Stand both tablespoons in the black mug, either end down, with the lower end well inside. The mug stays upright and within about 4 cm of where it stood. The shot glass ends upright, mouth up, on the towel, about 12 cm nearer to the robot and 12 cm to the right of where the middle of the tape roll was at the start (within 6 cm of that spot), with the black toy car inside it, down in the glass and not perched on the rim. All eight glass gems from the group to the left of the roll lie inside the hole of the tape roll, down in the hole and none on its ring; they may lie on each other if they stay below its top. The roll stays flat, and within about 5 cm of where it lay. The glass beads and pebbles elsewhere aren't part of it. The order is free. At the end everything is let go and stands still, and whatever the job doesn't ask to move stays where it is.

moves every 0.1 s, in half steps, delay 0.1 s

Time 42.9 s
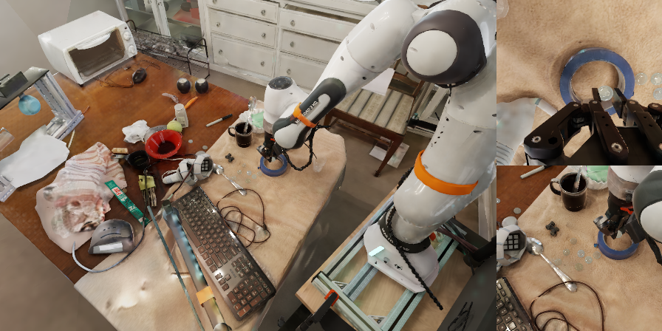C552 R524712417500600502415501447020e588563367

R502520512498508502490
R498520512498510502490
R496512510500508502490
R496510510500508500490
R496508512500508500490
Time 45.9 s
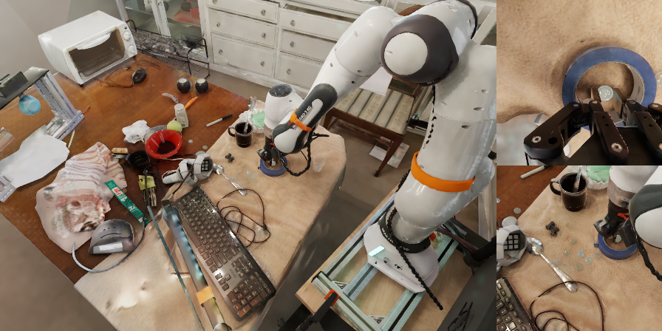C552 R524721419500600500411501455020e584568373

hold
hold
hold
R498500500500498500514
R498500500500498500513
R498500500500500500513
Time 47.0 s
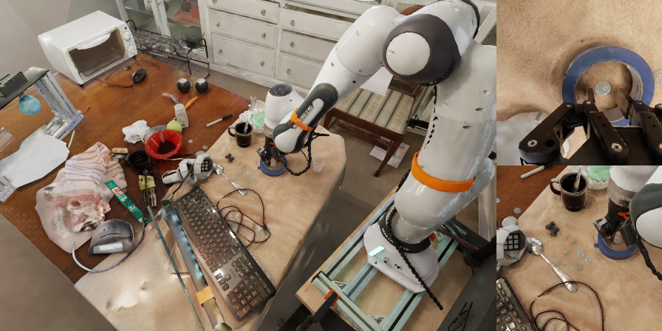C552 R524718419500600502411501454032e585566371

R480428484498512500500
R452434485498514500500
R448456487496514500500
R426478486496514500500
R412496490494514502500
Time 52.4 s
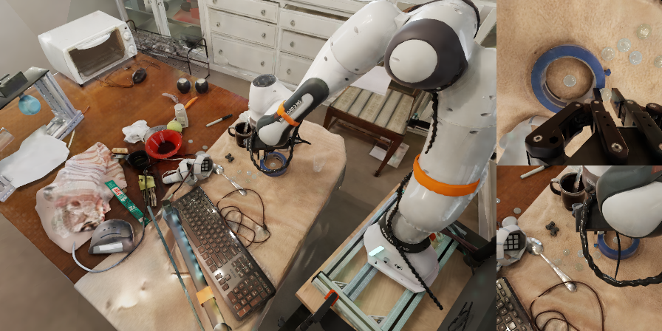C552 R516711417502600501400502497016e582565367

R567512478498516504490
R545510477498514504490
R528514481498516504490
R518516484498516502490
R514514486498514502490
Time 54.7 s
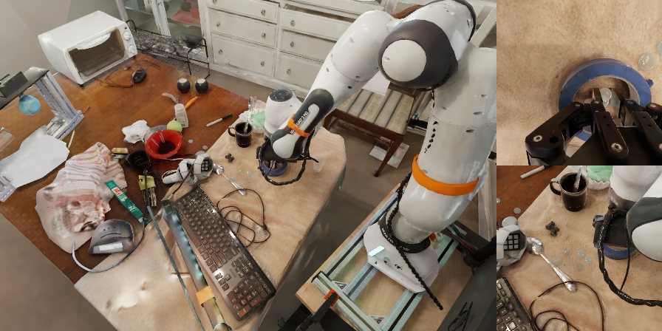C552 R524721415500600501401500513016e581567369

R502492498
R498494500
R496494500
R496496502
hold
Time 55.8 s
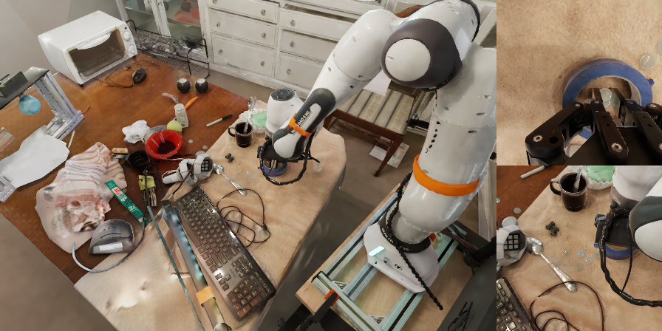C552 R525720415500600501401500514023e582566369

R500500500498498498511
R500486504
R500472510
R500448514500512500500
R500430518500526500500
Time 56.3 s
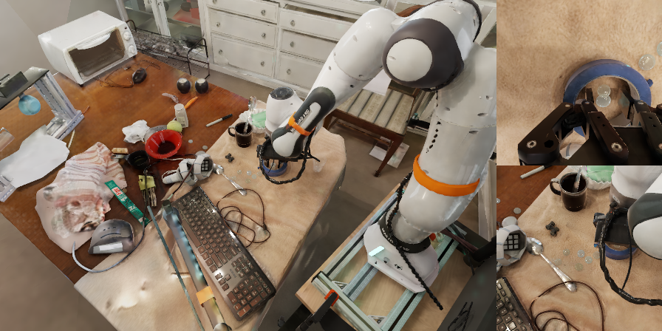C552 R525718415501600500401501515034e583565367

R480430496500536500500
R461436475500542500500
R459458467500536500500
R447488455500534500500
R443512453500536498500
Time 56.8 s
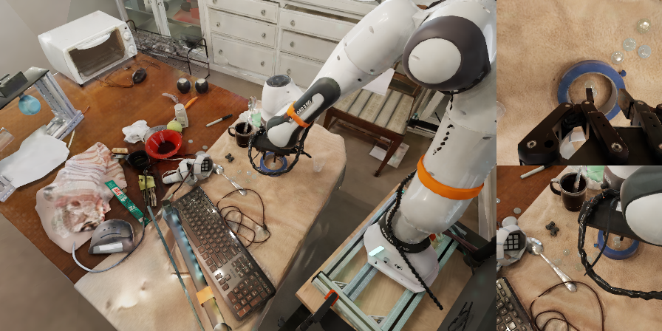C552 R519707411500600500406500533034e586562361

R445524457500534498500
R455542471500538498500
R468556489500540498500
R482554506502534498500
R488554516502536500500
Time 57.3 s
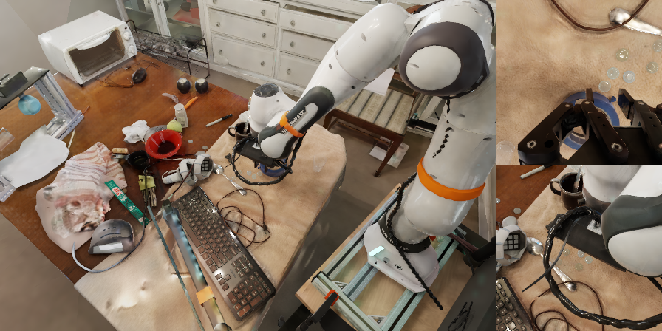C552 R512711403501600498414501552034e582563360

R490550520504540500500
R490546520504546500500
R488544516504548500500
R488536514504536502500
R488534514504524502500
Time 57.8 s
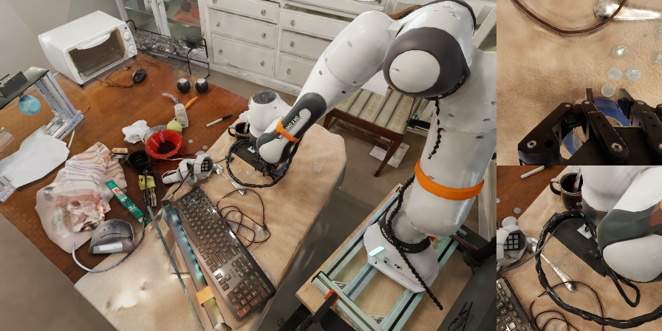C552 R512716404502600499428502570034e578565362

R490534514504514502500
R490534516504510502500
R490534514504508502500
R490532514502506502500
R490530514502506502500
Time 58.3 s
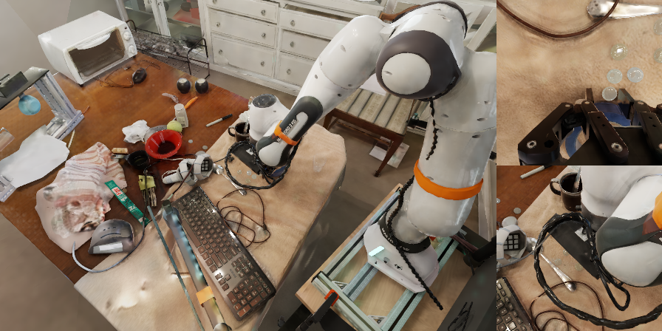C552 R512719404501600499431502572034e576567363

R490526514504506502500
R490522514504506502500
R490520514504506502500
R492518514504506502500
R492518514504504502500
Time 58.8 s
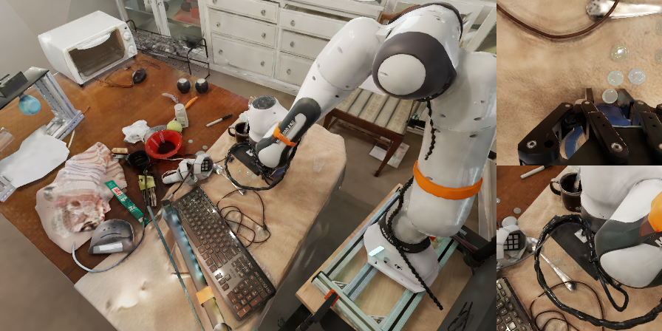C552 R512720404501600499432501573034e575568364

R494516512
R496514508
R496510506
R496510506
R498510506
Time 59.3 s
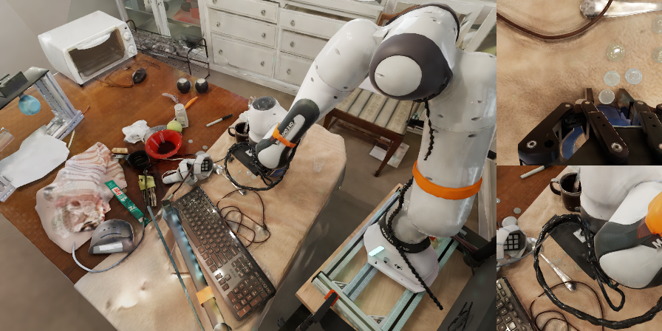C552 R511721405500600500433501574034e574568364

R498510506500500500465
R498510506500500500465
R500510504500500498468
R504512500500500498477
R506512498500500498481
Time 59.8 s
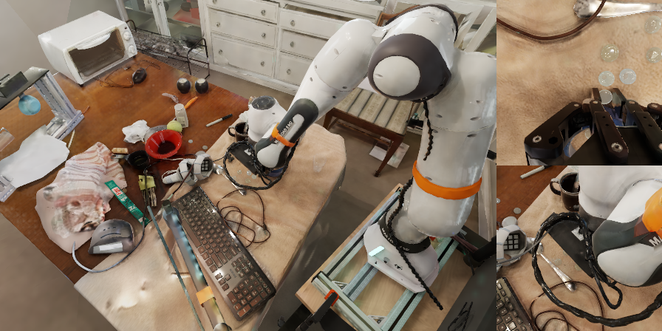C552 R510721406499600500433499574018e574568364

R506510498500500498481
R506498498500500498481
R506486498
R506458498500498498490
R506430498500496498490
R530412515500494498490
R553402531498492498490
R579420546498492498490
R597446552498490498490
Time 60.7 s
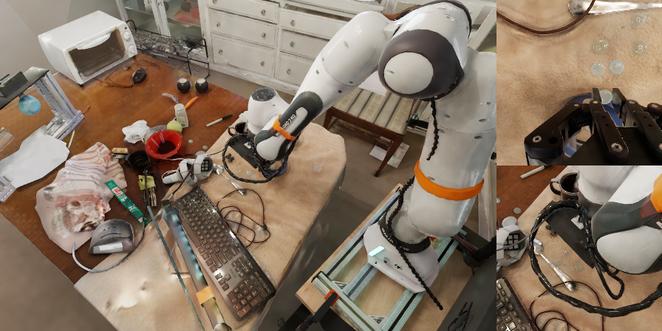C552 R511714409500600501433499574018e577566363

R599468546498492498490
R583498526496490498490
R562512512496490500490
R538512499496490500490
R520518492498490502490
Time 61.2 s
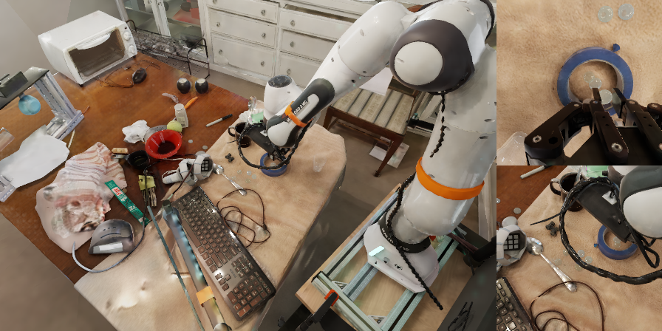C552 R525713419502600501431501572018e583564364

R512522492498490502490
R508518492498492502490
R508516492498492502490
R506512494500492504490
R506510496500492504490
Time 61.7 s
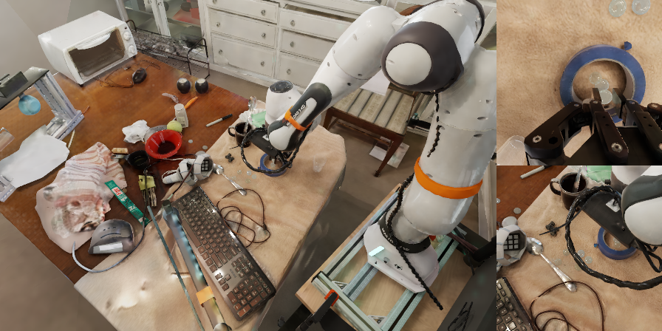C552 R526717418502600500429501570018e581566366

R506508496500492504490
R506508494498494502490
R506508496
R506508496
R504502498
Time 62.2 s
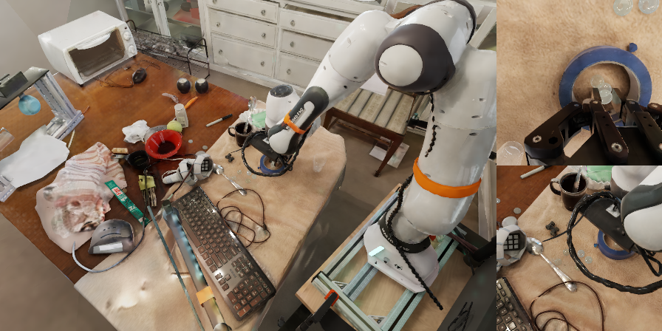C552 R526720418502600501428501570018e579567367

R504498498
R504498498
R504498498
R504498498
R504498498
R504498498
R504498496
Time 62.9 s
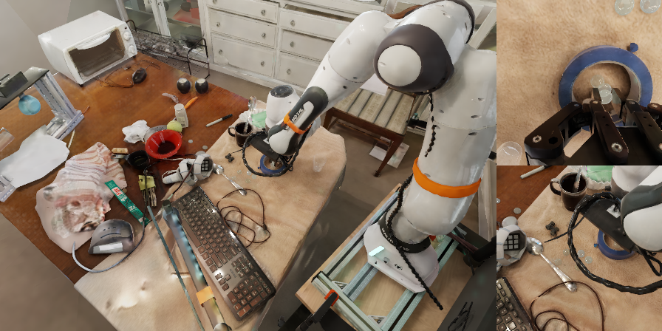C552 R526721419501600500427501569018e579567368

R504498496
R502498494
R502498494
R502498494
R502498494
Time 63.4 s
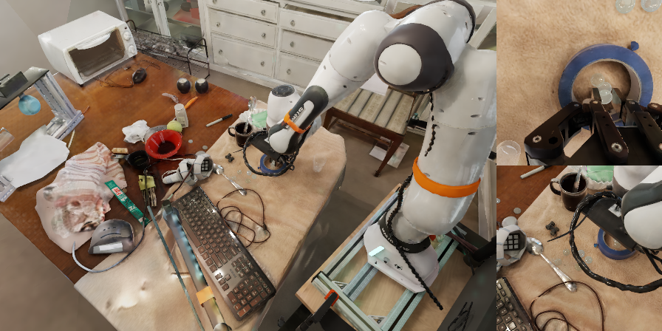C552 R526721419501600500427500568018e579567368

R502498494
R502498494
R502496496
R502496496
R502496496
R502496498
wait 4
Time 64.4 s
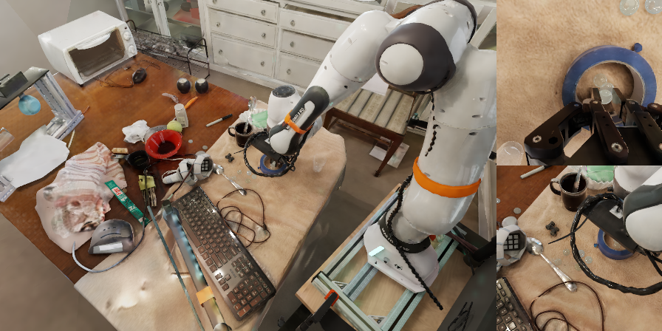C552 R526720418501600500427501568018e580567368

hold
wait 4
R498498502500500500514
R498498502500500500511
R500500502500500500511
R500500500500500500505
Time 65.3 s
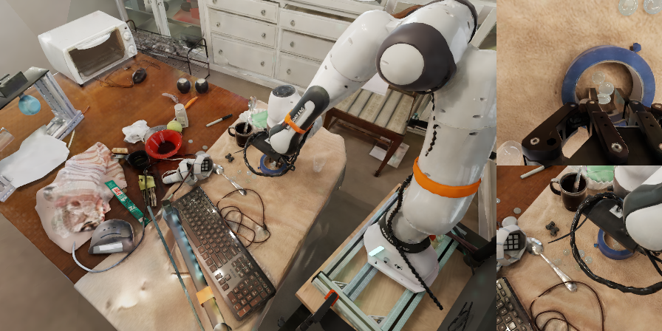C552 R526720418501600500427500568027e580567367

R496486498
R494472496
R490448492
R488428488500498500500
R465428477
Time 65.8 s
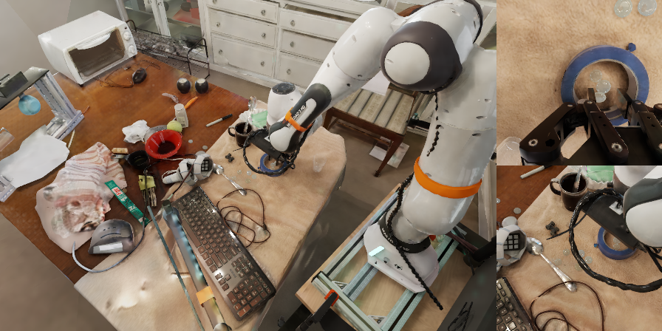C552 R525716418500600500426500568030e582565365

R445436467500496500500
R445458467
R431480464
R423496468
R413506468500500498500
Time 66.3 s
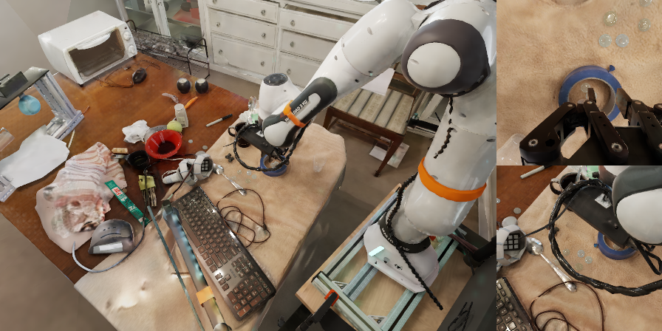C552 R516706412499600500424499566030e584562360

R405512468
R399518470
R399522472500500496500
R399530476500498496500
R401538478
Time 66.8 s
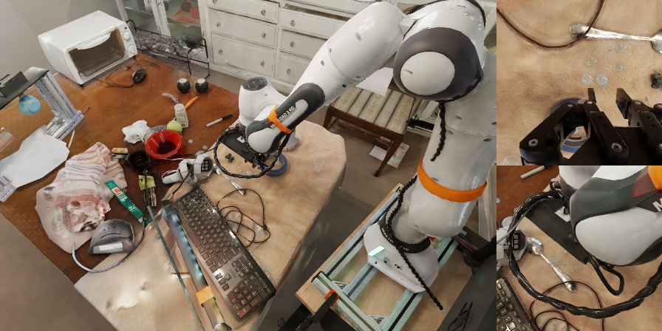C552 R499705404498600500424499565030e578564359

R410544482
R432558490502498494500
R454568499502498494500
R474562507502498494500
R482558514
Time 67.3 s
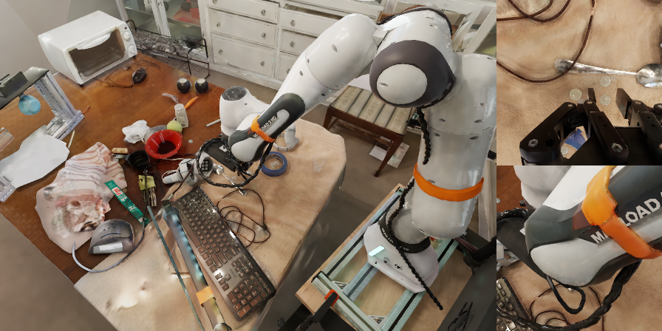C552 R489711399500600498423501563030e570569361

R486550516504498498500
R486546516506496500500
R486546516506496500500
R488538516506496500500
R488538516504496500500
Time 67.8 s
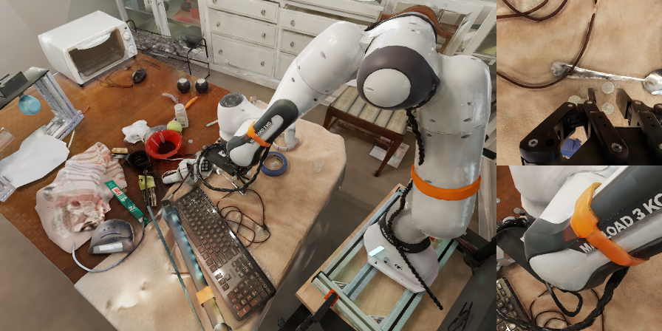C552 R489716399501600498422502563030e567572362

R488538516
R488538516
R488538516506496500500
R488538516506496500500
R488536516506498500500
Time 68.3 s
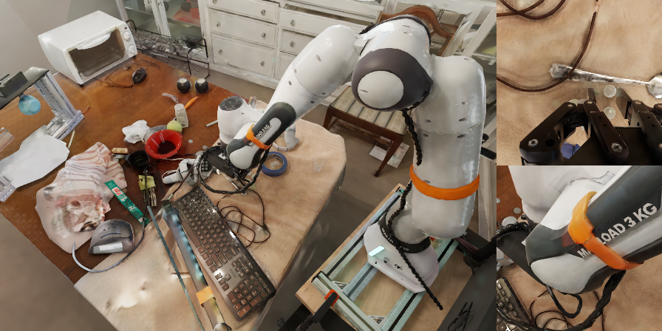C552 R489719399501600498422502562030e565573363

R488530516
R488526516
R488524516
R490522516
R490522516
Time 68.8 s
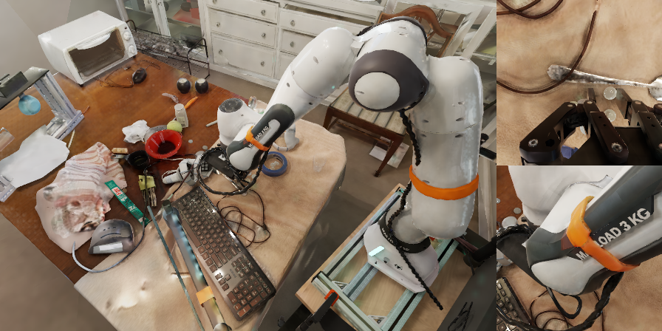C552 R488720399501600498421502562030e564574364

R492520512
R492516508
R494508504
R496508502
R498508502
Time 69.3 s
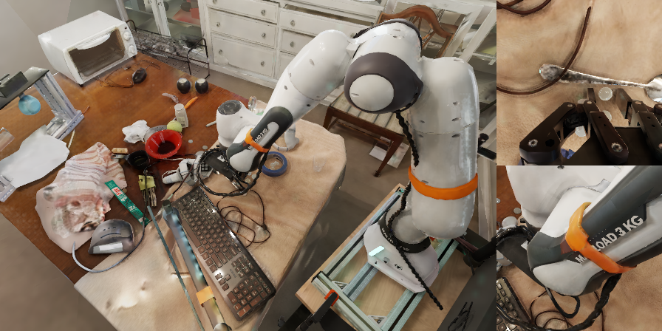C552 R487722401501600500421501562030e563576364

R500508502
R502508502
R502508502
R502508502
R502508502500500500470
R502506502500500500470
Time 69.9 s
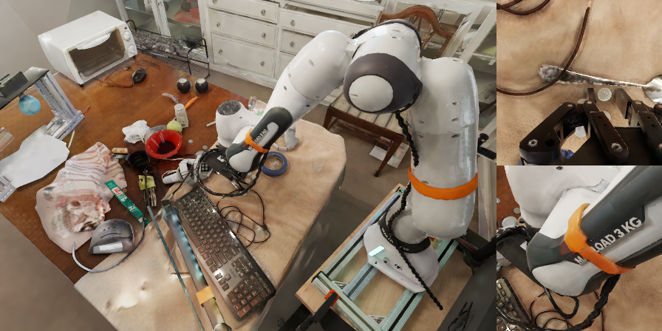C552 R487721401501600500421500562027e563576364

R502508502500500500473
R504508504500500500482
R504508504500500500484
R504508504500500500484
R504494504500500500484
R504480504
R504454504
R506426502500498500490
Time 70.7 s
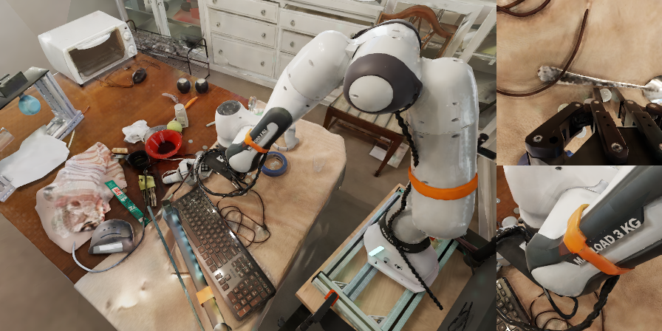C552 R486721401501600501421500562016e563575364

R532410509498496500490
R560400511498494498490
R590418518496492498490
R614440519496492498490
R620460515496492498490
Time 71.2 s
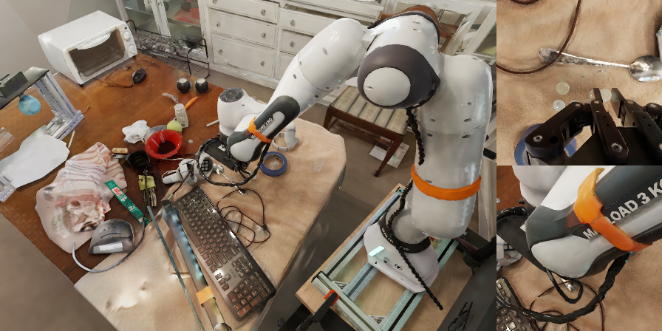C552 R490712406500600502421498561016e569571363

R622472511496492498490
R616474511496492500490
R608474509496492502490
R606476511496492504490
R606480513496492504490
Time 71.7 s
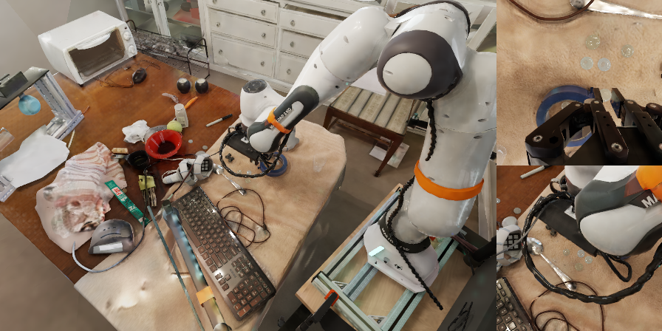C552 R510711413503600501420501560016e577566363

R596482508496492504490
R576496500498492504490
R554508491498492506490
R534506485498494506490
R522512483496494504490
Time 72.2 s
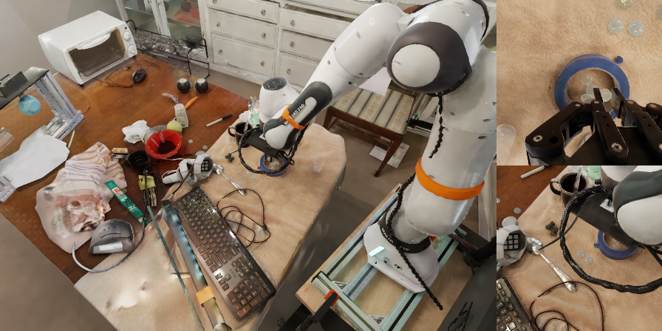C552 R522713417502600502418501558016e581564364

R514514484496494504490
R508512488496494504490
R508514488496494504490
R508514490496494504490
R506514490496494504490
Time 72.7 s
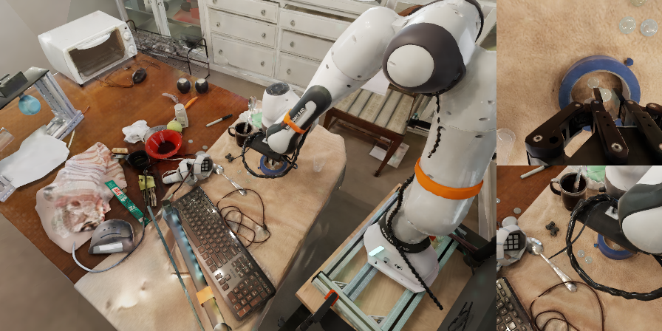C552 R523717416502600502417501556016e580565365

R506510490496496504490
R506508490496496504490
R504508492
R504508492
R504504492
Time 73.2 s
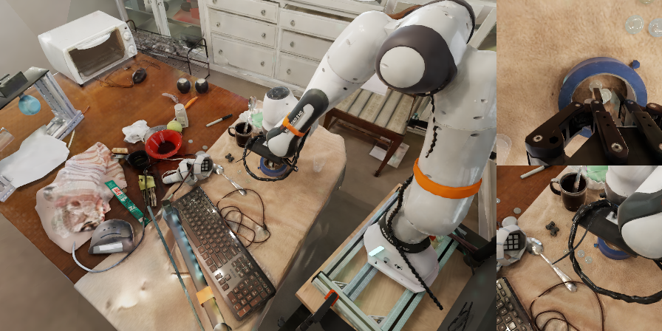C552 R523720416502600501417501555016e579567366

R502498492
R502494492
R502492492
R502492492
R502492492
R502492492
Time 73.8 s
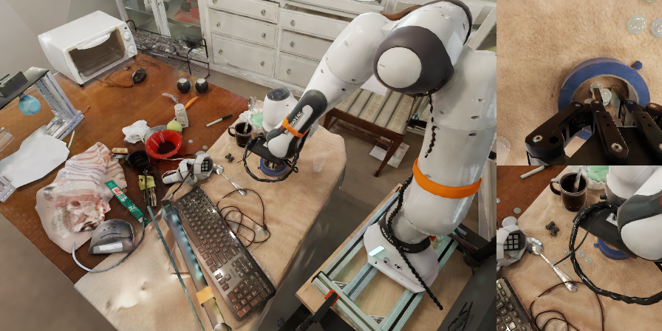C552 R523721416501600501417501555016e578567367

R502492494
R504492494
R504492494
R504492494
R504494494
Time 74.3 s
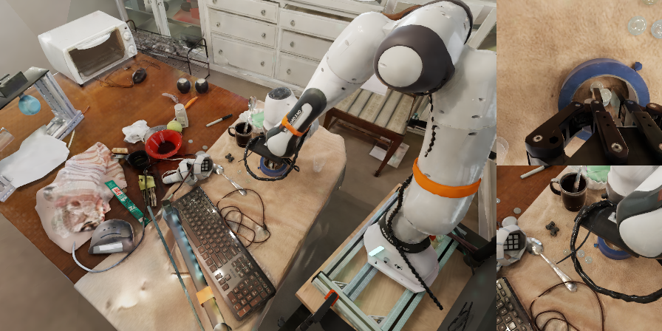C552 R523721415500600500416500554016e579567367

R502494496
R502496498
hold
hold
hold
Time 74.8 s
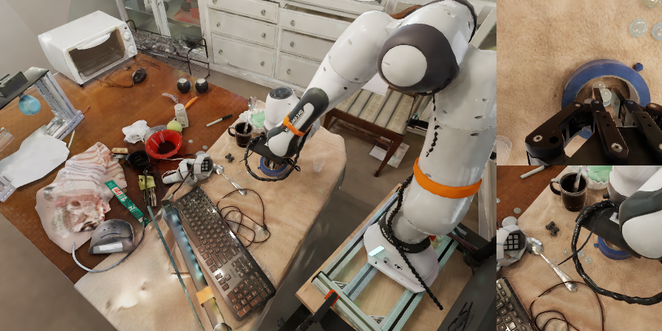C552 R524720415500600500416500554016e579566366

hold
R500502502500500498518
R500502502500500498518
R500502502500500498518
R500500502500500498511
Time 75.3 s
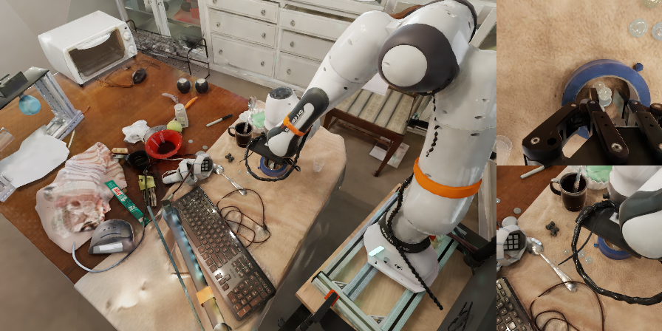C552 R524720415500600500416500554032e580566366

R502490504
R504478508
R508452512
R510430514500498498500
R486428496
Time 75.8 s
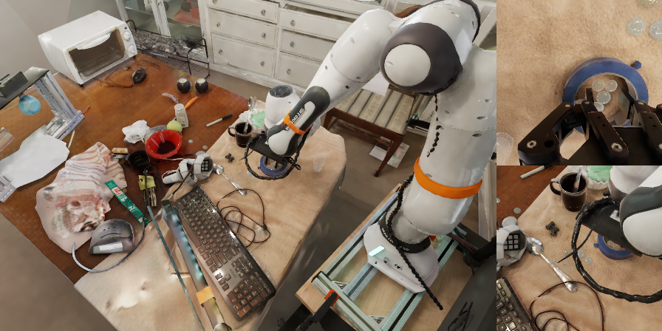C552 R524716415500600500416501555034e581565365

R463434475500494500500
R455452465500494500500
R439474451
R431490446500498498500
R423498442
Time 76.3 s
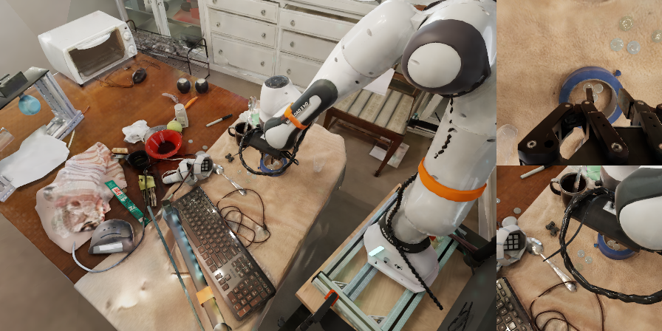C552 R517707410499600500414499551034e584562359

R439502459
R437512460500500496500
R433522462
R429530460500500496500
R439548471502498496500
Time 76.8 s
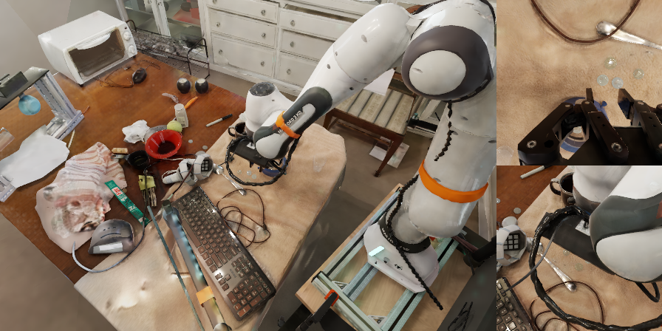C552 R506707400499600499413499550034e581563357

R454560483
R470556497
R478552507502498498500
R480546512
R482542512504496500500
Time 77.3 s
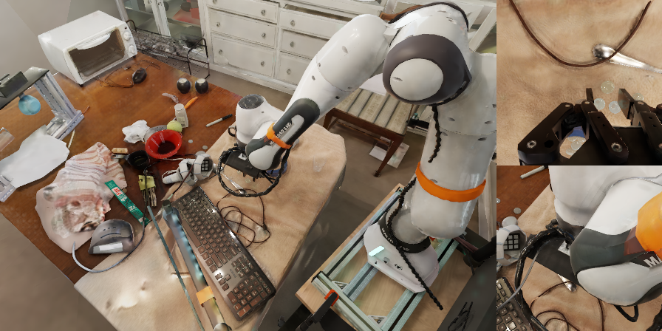C552 R502714396501600499413501549034e575566359

R482540512
R484534512
R484532512
R484530512
R486530512
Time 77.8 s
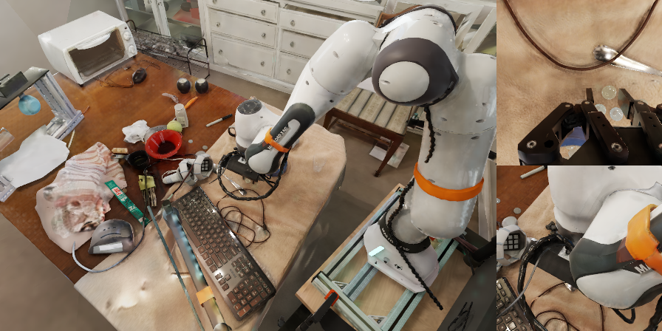C552 R502718396501600499412501548034e572568361

R486530512
R486530512
R486528512
R486524512
R486520514
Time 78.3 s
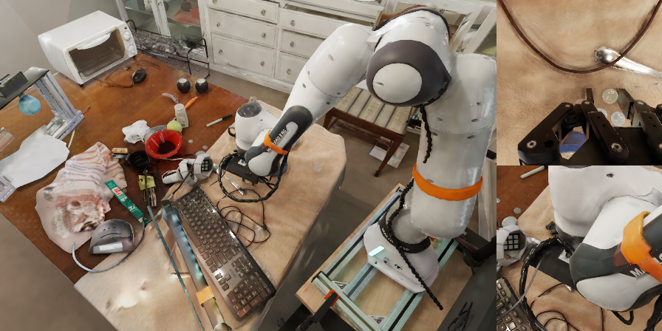C552 R501720396501600499412501547034e570569362

R488516512
R488516512
R490514510
R492512506
R494508504
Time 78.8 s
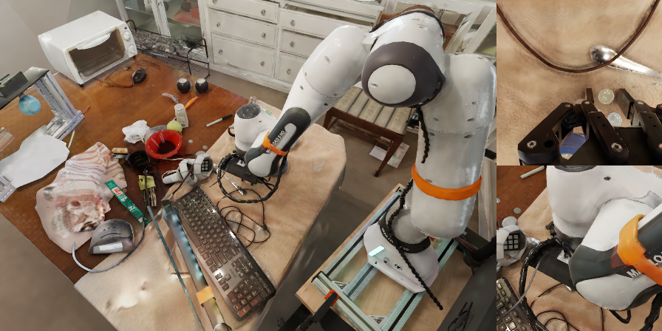C552 R500722397500600500412500547034e569570362

R498508502
R500508500
R502508498
R502508498
R502508498498500500465
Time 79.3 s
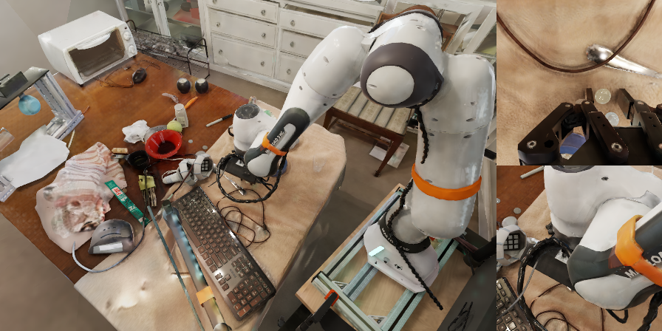C552 R500722397500600501412500547034e569571362

R502508498498500500465
R504508498498500498468
R510508494498500498477
R514508492498500496481
R512508492498500496481
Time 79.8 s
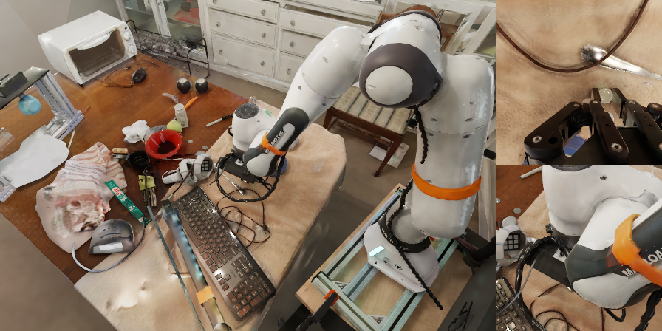C552 R498721398499600501412499547019e569570362

R514496492498500496481
R514484492
R514456492498490496490
R514428492498480496490
R536410513498470496490
R555398533498464498490
R577414550498466500490
R595436554498468500490
R601456550496470500490
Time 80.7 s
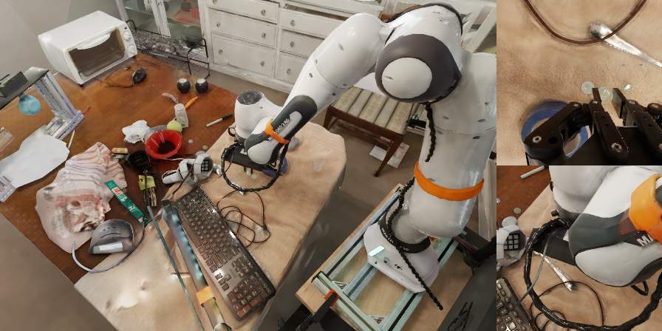C552 R503712405500600502406500533019e575567361

R579468526496478500490
R575472526496478500490
R573474528496476502490
R577476536496474502490
R563474526496480502490
